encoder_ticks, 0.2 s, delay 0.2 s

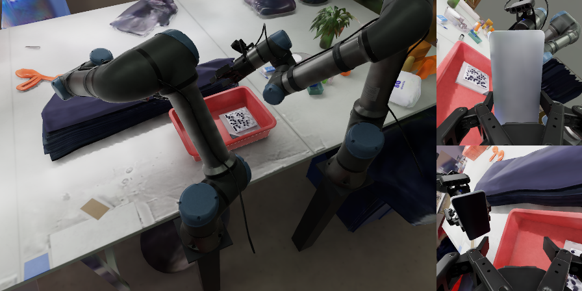R joints -49 -98 -127 4 111 38, 467 50 235, 30 72 -62, 32 -69 -65, 88. L joints -63 -120 -87 -141 53 123, 464 215 229, -43 -89 -17, -65 17 74, 76. Camera -375 392 964, 58 -24 -78, -39 -92 -1
1488,937,598,2092,3305,2484,88,1328,688,1055,445,2655,3445,76

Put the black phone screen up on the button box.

1412,733,647,2539,3522,2605,88,1275,639,991,253,2488,3539,36
